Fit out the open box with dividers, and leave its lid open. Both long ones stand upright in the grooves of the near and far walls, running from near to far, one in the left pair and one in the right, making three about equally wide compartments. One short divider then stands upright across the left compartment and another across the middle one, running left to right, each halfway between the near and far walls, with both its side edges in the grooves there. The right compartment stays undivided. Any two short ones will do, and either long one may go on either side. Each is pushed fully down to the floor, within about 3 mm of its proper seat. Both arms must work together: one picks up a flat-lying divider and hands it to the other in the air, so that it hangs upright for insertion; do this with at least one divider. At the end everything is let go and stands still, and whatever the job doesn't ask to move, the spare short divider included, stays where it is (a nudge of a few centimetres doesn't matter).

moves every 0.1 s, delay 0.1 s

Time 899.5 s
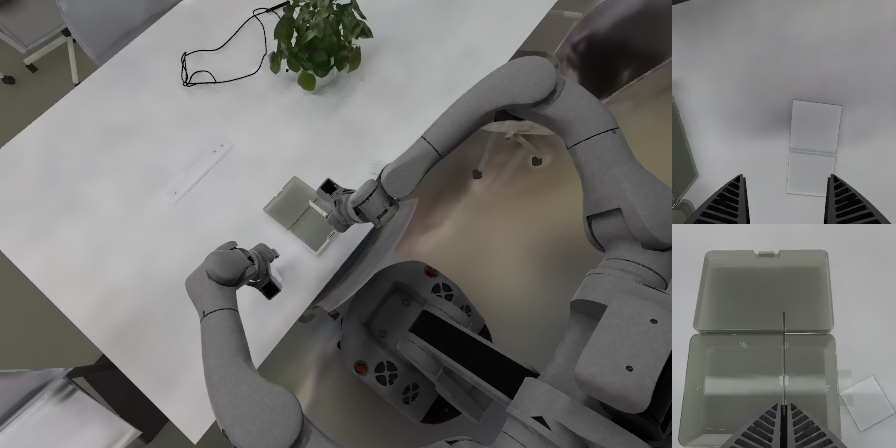C573 R498751329474594522564500577001e591643353 L452759296500598521423513438060e483626222

R503503501e493480497 L496509496495500503500
R503503500e491475496 L496509496495500503500
R493493503 L497507497496500502500
R496496502 L498505497497500502500
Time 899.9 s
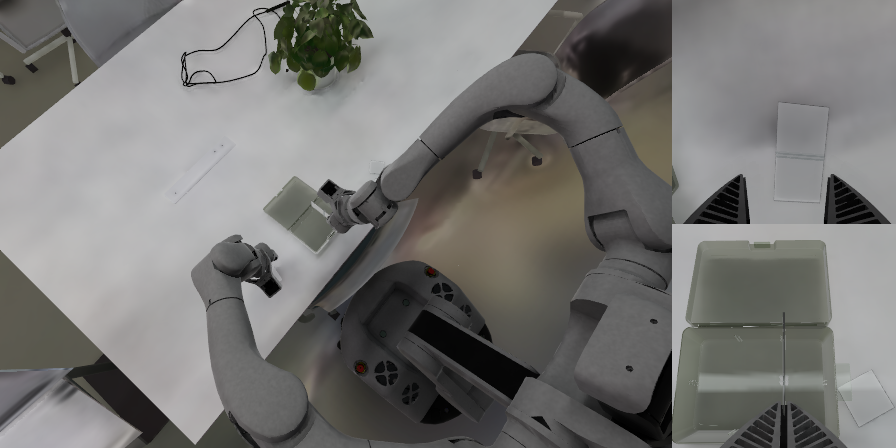C573 R499752329475594522564499576001e589638352 L450762294496599515422506438060e484627226

R501501502e494483496 L499505498497500501500
Re492479495 L498505499497500501500
R497496501 L499505498497500501500
L499505498498500501500
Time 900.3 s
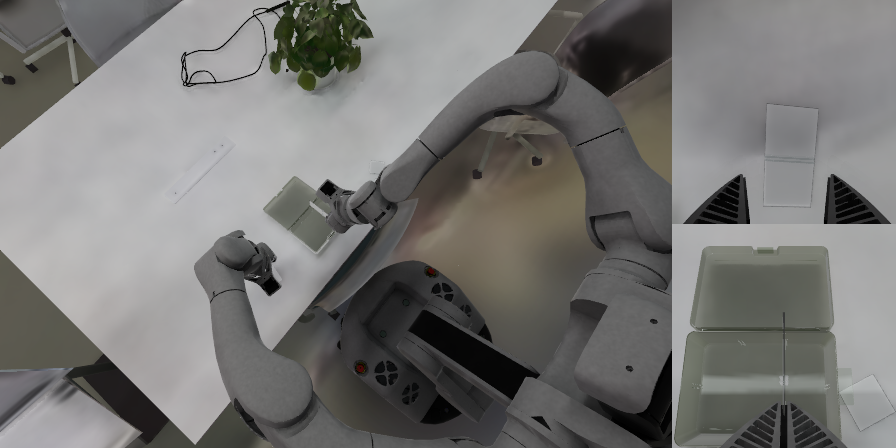C573 R499751329474594523564499577001e587635351 L448763293494599511422502437060e486628230

R502502501 L500503499
R502502501e496490497
Re497491498
R498498501
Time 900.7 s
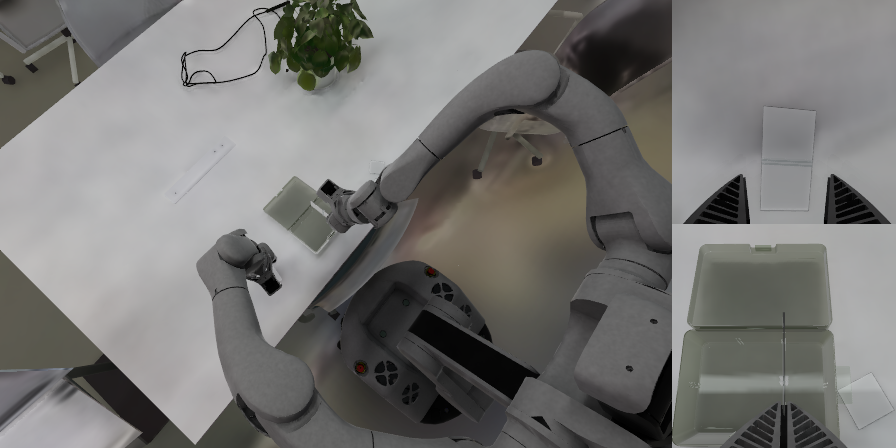C573 R499752329475594523564499577001e587633351 L448764293493599510422501438060e486629231

hold
hold
hold
hold
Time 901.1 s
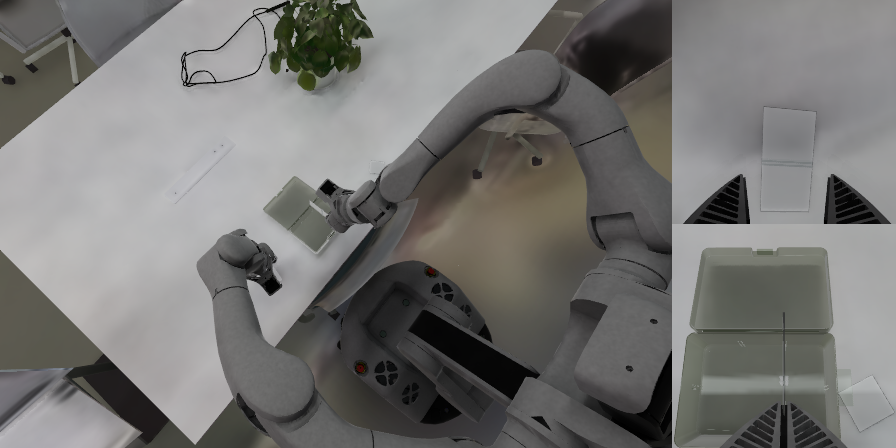C573 R499752329474594523564499577001e587632351 L448764293493599509422501438060e486629231

hold
hold
R500505500
R501509500
R501511499
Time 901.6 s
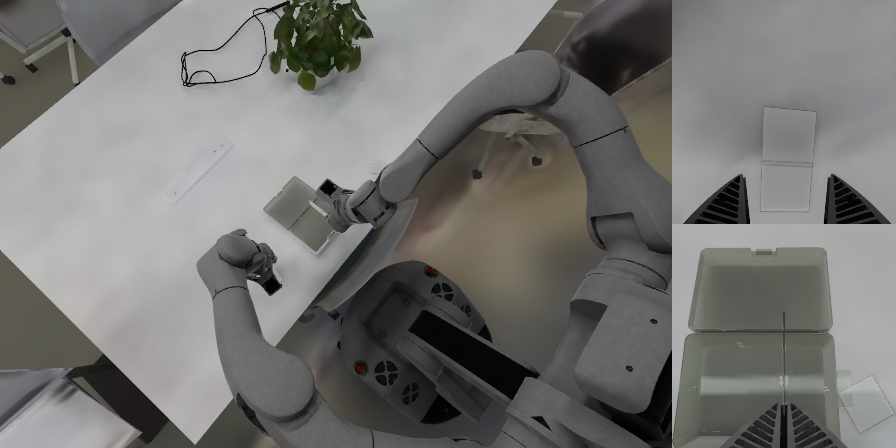C573 R499752329475594523565499576001e586632351 L448764293493599509422501437060e486629231

R500507500
R499505500
R499505500e496497497
R499506500e495497497
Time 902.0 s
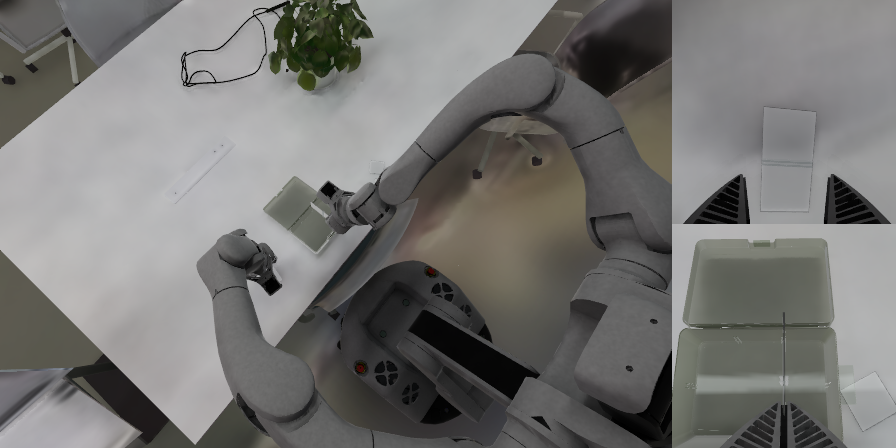C573 R499755329475594523565499576001e586634350 L448764293493599509422501437060e486629231

R498504500
R500505500
R501505500
R500504500
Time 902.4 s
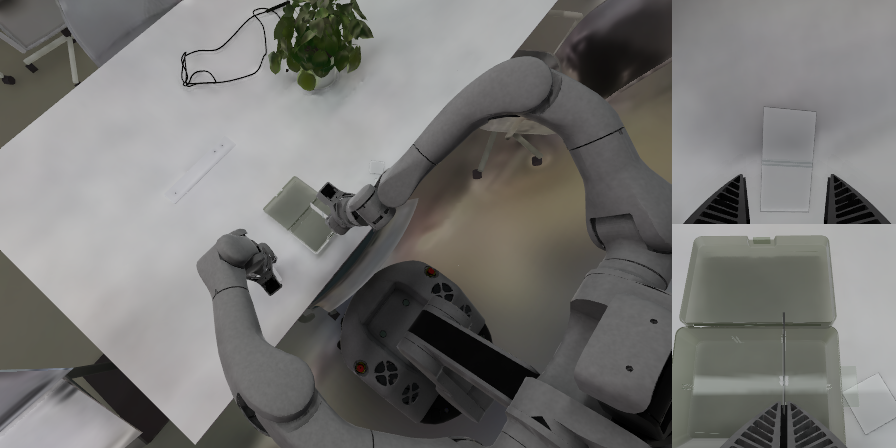C573 R499757329475594523565499576001e585633350 L448764293493599509422501437060e486629231

hold
hold
hold
hold
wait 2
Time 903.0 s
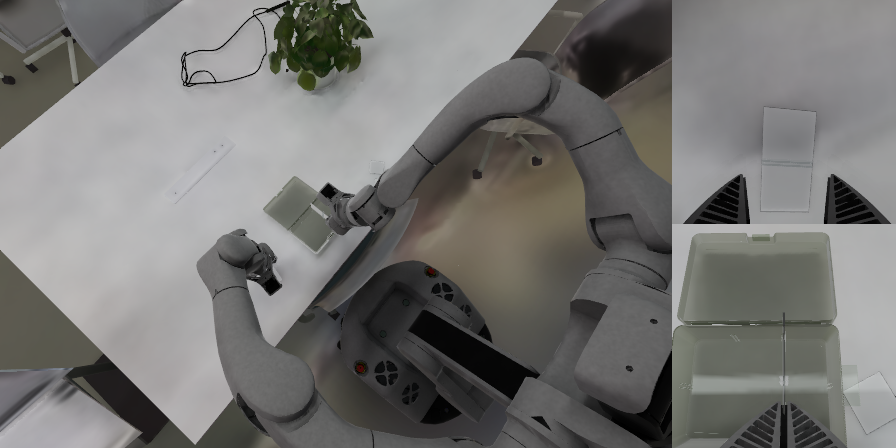C573 R499758329475594523565499576001e585634350 L448764293493599509422501437060e486629231

hold
R500501499
R501503499
R500504500
R500503500
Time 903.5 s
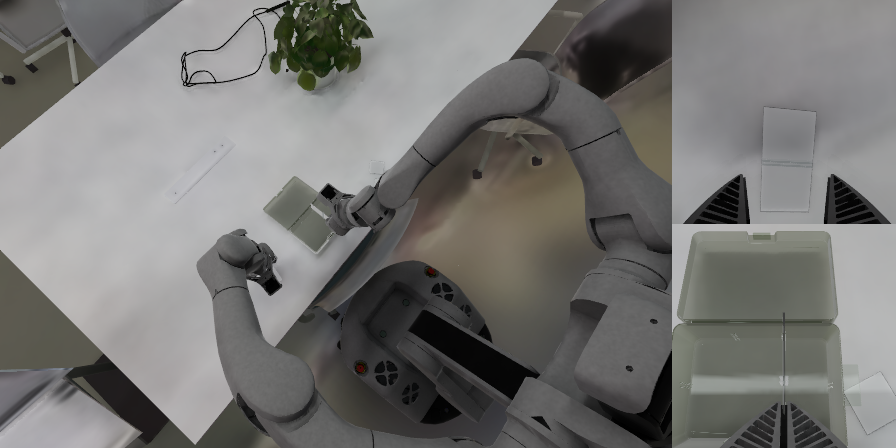C573 R499758329475594523564499577001e584634349 L448764293493599509422501437060e486629231

R500503500
R500503500
R499503500
R499503500
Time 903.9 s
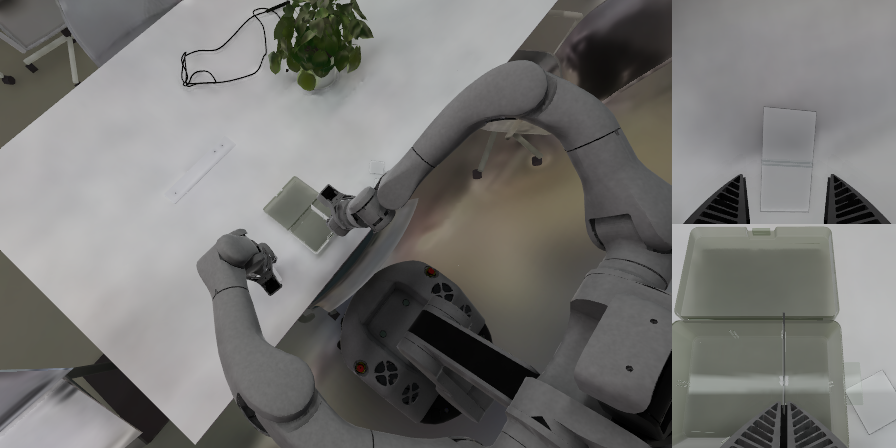C573 R499760329475594523564499577001e584635349 L448764293493599509422501437060e486629231

R500502500
hold
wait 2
R499505501
R500509501
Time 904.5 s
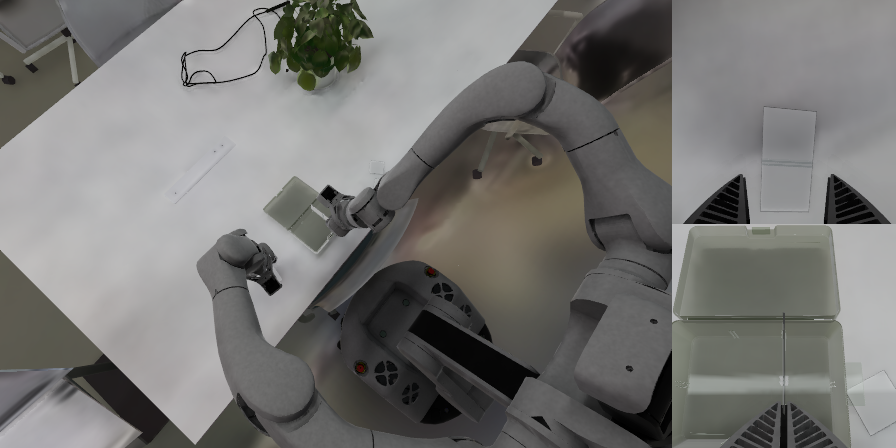C573 R499761329474594523564499577001e584636349 L448764293493599509422501437060e486629231

R500508500
R500506500
R500506500
R500506500
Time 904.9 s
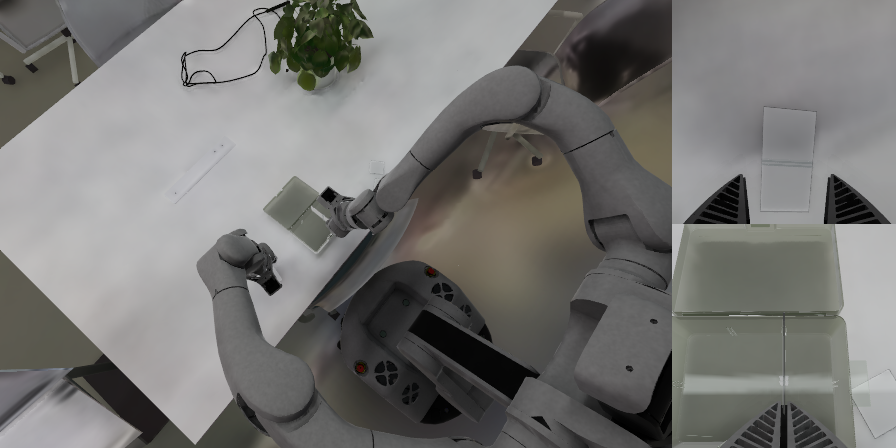C573 R499764329475594523564499577001e583637349 L448764293493599509422501437060e486629231

R500505500
R499505500
R499505500
R500503500
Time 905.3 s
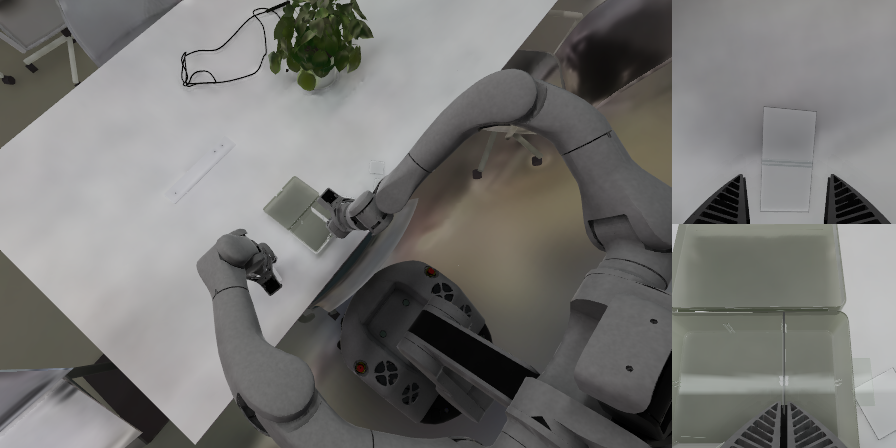C573 R499766329475594523564499577001e583639349 L448764293493599509422501437060e486629231

hold
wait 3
R500497500 L502497501502493498500
R500492500 L504495503504485496500
R500487500 L503493503505482496500
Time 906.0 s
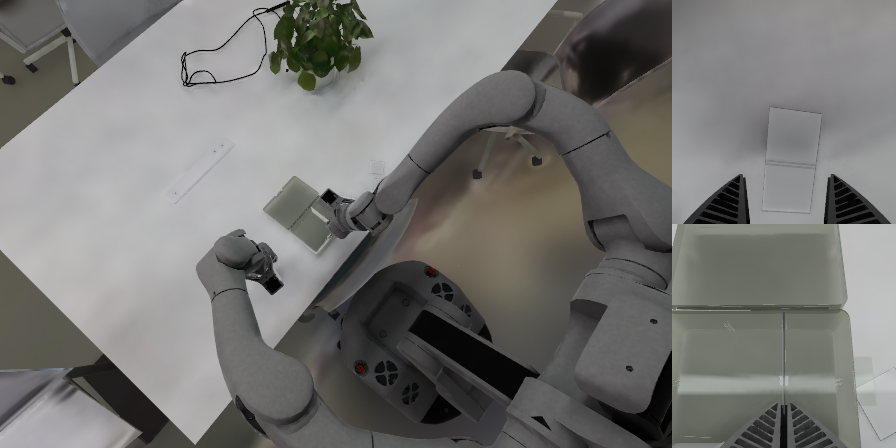C573 R499766329474594523564499577001e583639349 L449764293495599511427503432060e485629229

R500484501 L503493503505482496500
R500480499 L503492504505482495500
R500476499 L503491505506482495500
R498468498499500502500 L502491504505482495500
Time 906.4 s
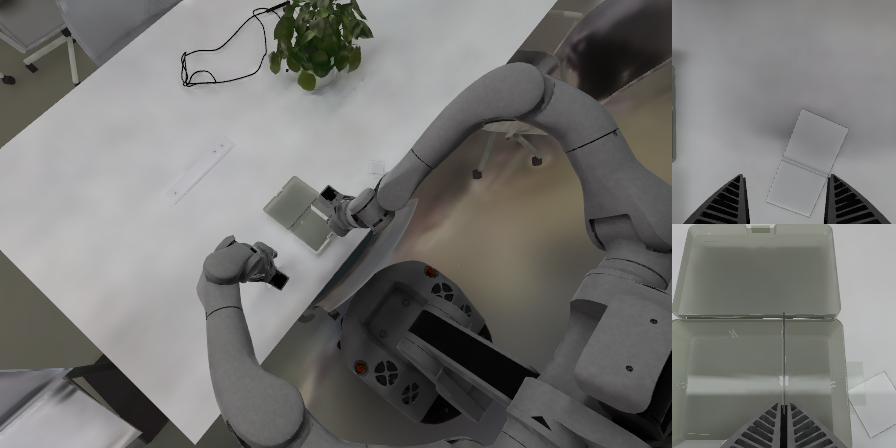C573 R499760329474594523564499577001e584635349 L452762294498599516447513416060e483629222

R497462497498500504500 L502491503505483494500
R498473499498501503500 L500493503503489497500
R494483496496500508500 L501493503503489496500
R490487490492498513500 L504491506504485494500e496504481
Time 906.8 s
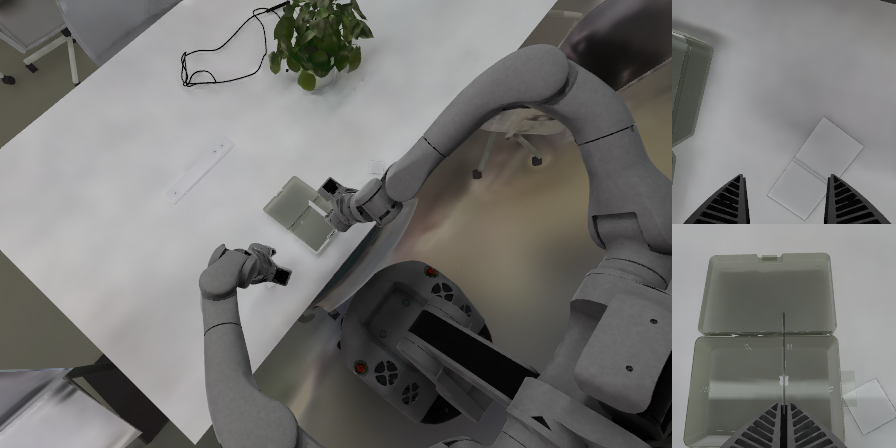C573 R498749328469593521563504577001e590629352 L454760295501598521467520408060e481629215

R488487491491498516500 L503491504504482494500e495505479
R487487492491499517500 L505496500503482493500
R488488491490499517500e541519513 L504494502504482492500
R489489490489498517500e541523510 L504492503504482492500
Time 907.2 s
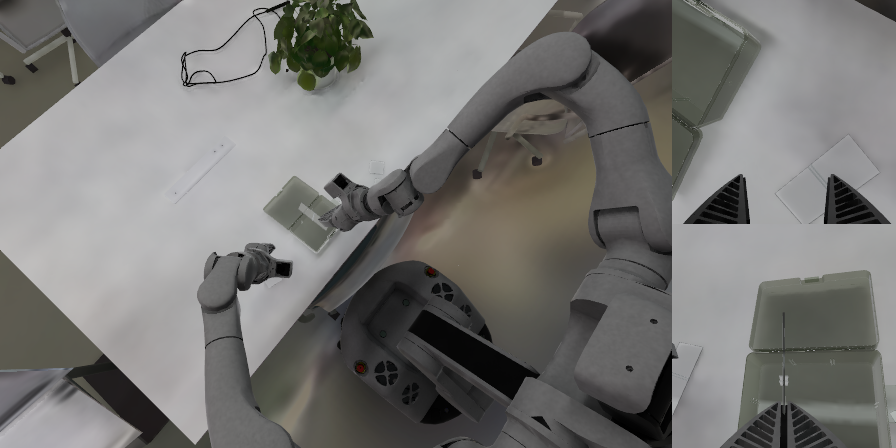C573 R492744323448585508556527578001e602632357 L456757297504596527492528404060e479630209

R491491490488498516500 L504493502503482492500
R491492491489499516500 L504493503503483492500
R490491492489498516500 L504493503503483492500
R490492491489498515500 L504493503502483491500
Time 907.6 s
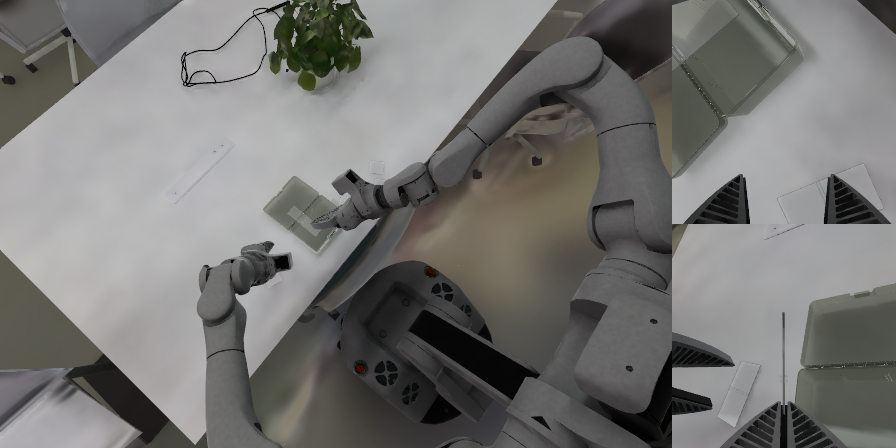C573 R487739318429570493543552574001e616640360 L458754299508594533520531407060e479630203

R495497498494500508500 L504492504502483491500
R501502502e508510499 L504492504502483491500e499506486
Re505505500 L504492504502483491500e500507485
L506497499501483490500
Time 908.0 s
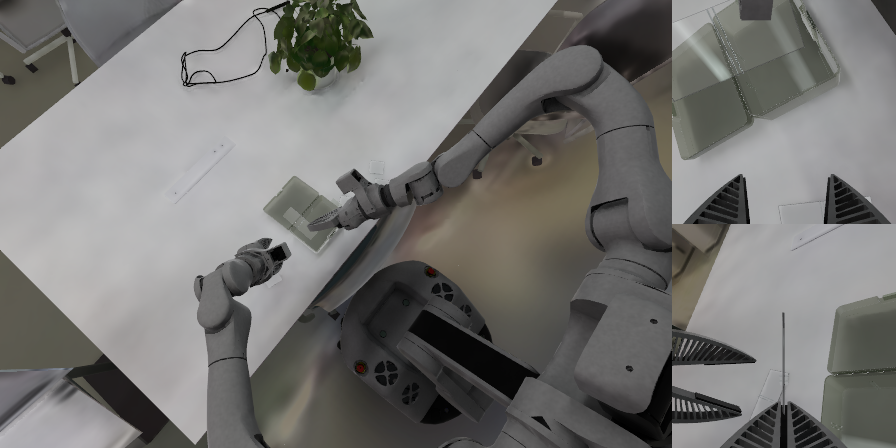C573 R485738317422562487537561570001e621645360 L460750302512591539546530416060e479631199

L505496501501483490500
L503493504502483490500
L503493504502484490500
L503493504502484490500
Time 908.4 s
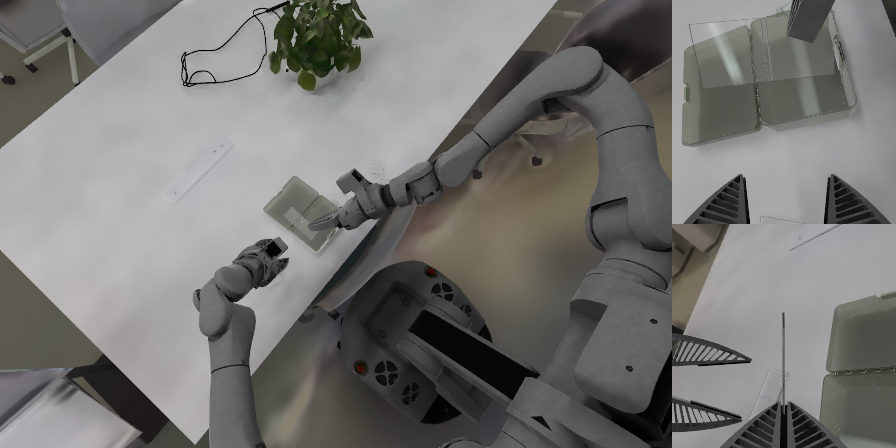C573 R485738317422562487537561570001e622646360 L463748302516589544569522431060e479633195

L503493504501484490500
L503493503501484489500
L503492504501484489500
L503493503500485489500
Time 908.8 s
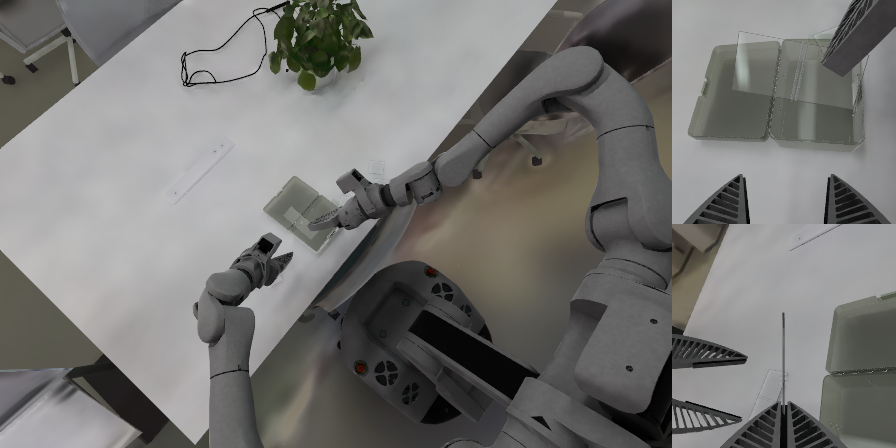C573 R485738317422562487537561570001e622646360 L466745304519585549585510449060e479633193

L503493503500485489500
L501493503500484489500e501507493
L501494503500484488500e501508493
L505498500499485487500
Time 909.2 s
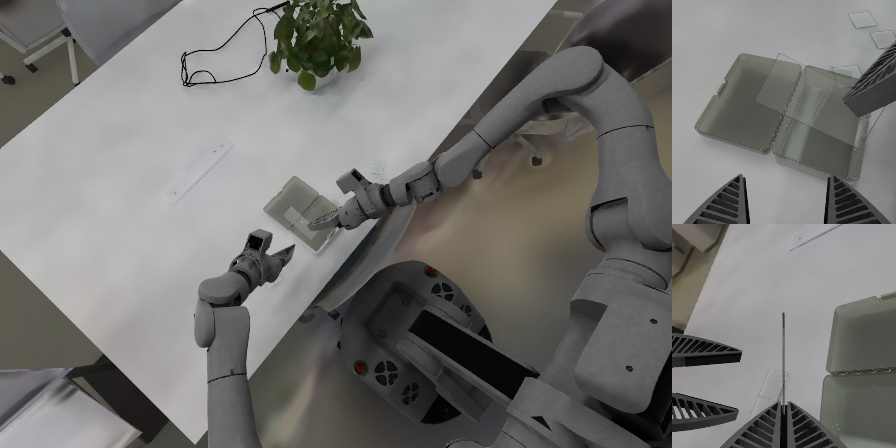C573 R485738317422562487537561570001e622646360 L468741307522581554595495469060e479634191

L502497501499486488500
L500494503499485488500
L500494502499485488500
L500495502499486487500
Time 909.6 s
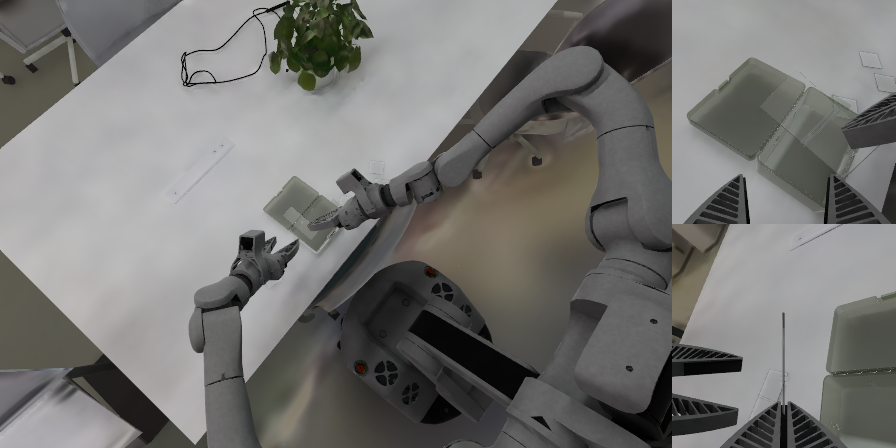C573 R485738317422562487537561570001e622646360 L471739308526577559596476489060e479636190

L500495502499486487500
L501495502498486487500
L502495502498487487500
L500495502498487487500
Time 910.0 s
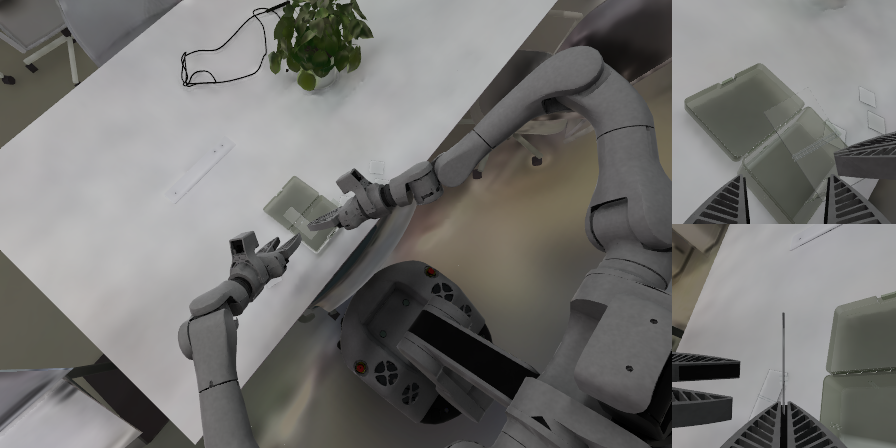C573 R485738317422562487537561570001e622646360 L473736310530572563590457508060e479638189

L501495503498487486500
L502495503498487486500
L502495502497489487500e501509498
L501496501497491490500
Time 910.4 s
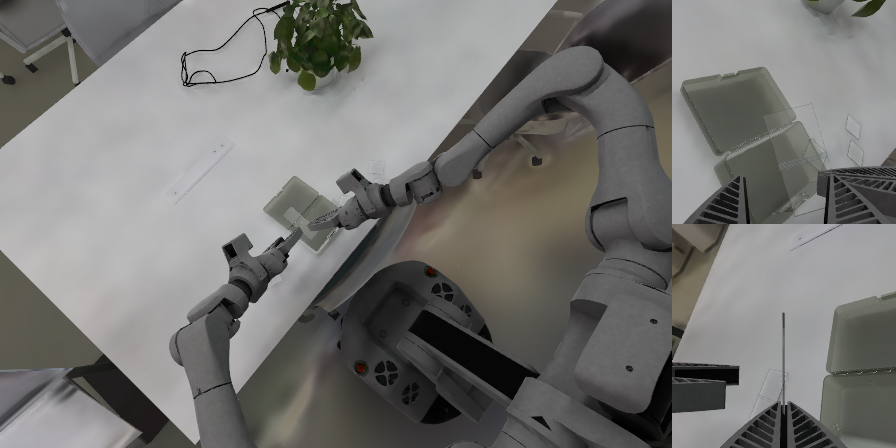C573 R485738317422562487537561570001e622646360 L474732312532567567576439524060e480639189

L504502499497492491500
L501500501498493491500
L499497501499493491500
L500497502498493491500
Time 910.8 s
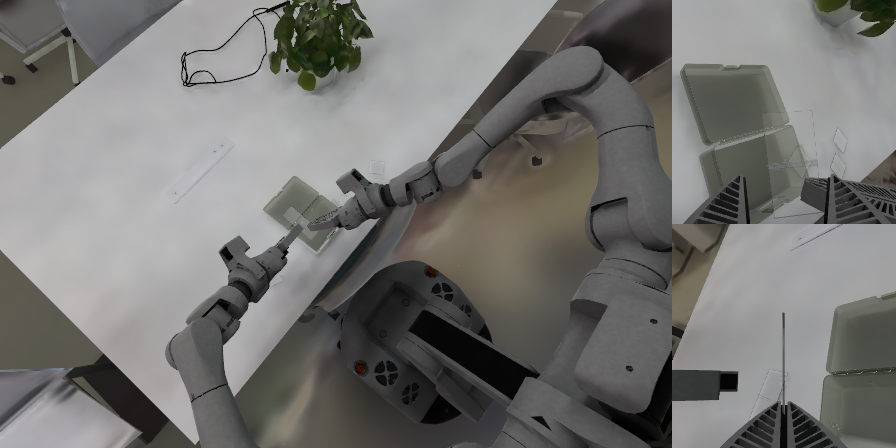C573 R485738317422562487537561570001e622646360 L475731313534564569563430533060e480642189

L500499500498495494500
hold
L499502499
L498501499
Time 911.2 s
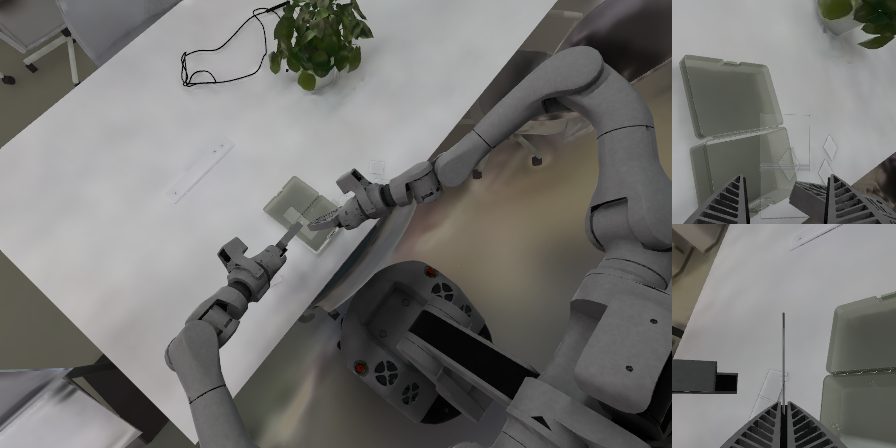C573 R485738317422562487537561570001e622646360 L476730313535562570556426537060e480642189

L498501499
hold
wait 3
L504506507
L507512513
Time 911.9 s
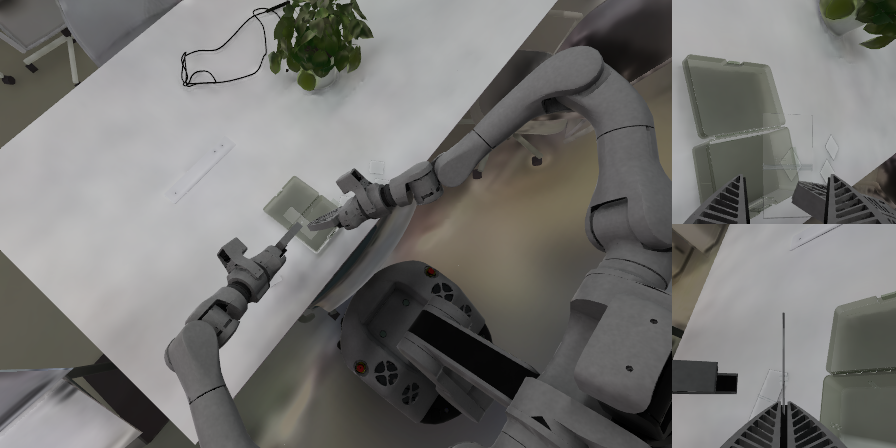C573 R485738317422562487537561570001e622646360 L476731313535563570556426538060e480643190

L506509512
L505508511501499500500
L504508511
L506508511
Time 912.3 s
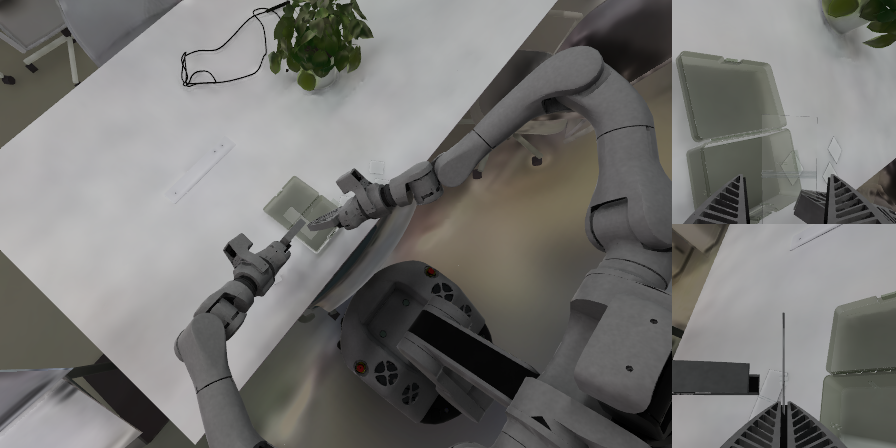C573 R485738317422562487537561570001e622646360 L478734317535562570556426538060e479645192

L504505509
L502504507
L501504506
L501504506
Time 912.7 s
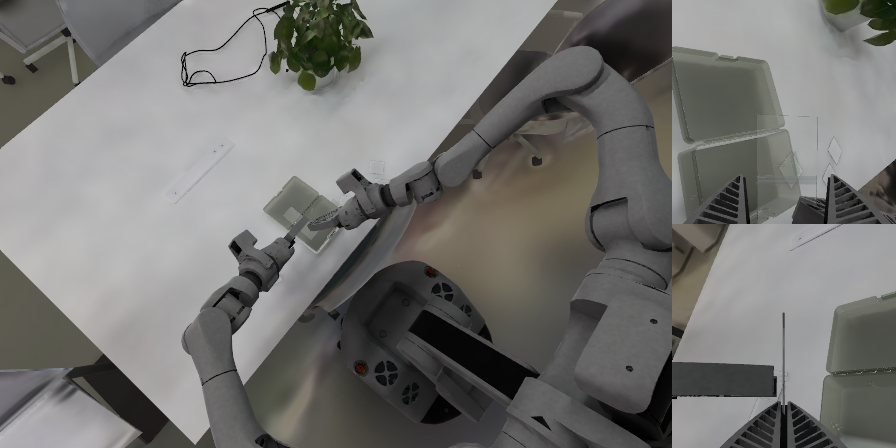C573 R485738317422562487537561570001e622646360 L479737320535562570556426538060e479646194

L500502504
L500503504
L501503505
L501504506
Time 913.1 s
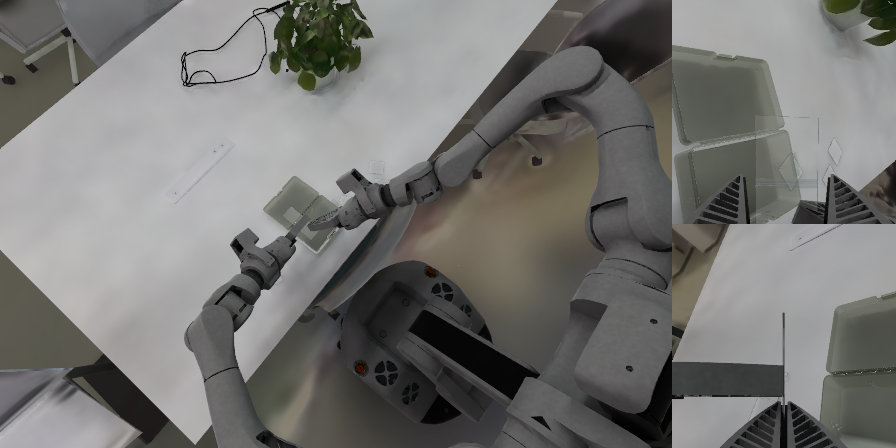C573 R485738317422562487537561570001e622646360 L480738321535562570556426538060e479647195

L500502504
L499501503
L499500502501500500495
L499500502501500500495
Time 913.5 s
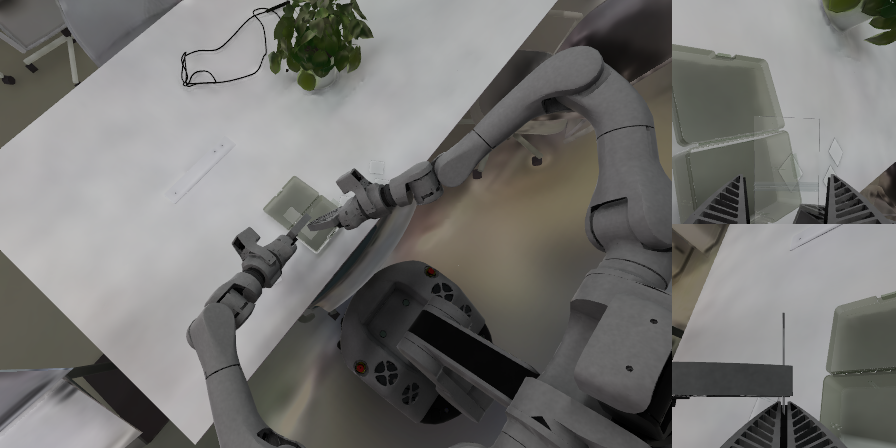C573 R485738317422562487537561570001e622646360 L480738322535562570556426538059e479647196

L499500501501500500491
L500500501501500500491
L499500501501500500491
L499500501500500501491
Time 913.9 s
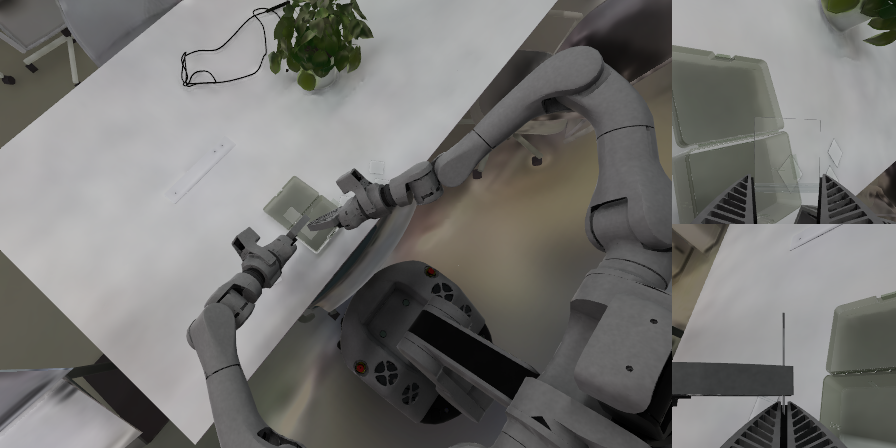C573 R485738317422562487537561570001e622646360 L480738322535562570556426537048e479647196

L499500501500500500495
L499500500500500500495
L499499500500500500495
L499499500500500501506
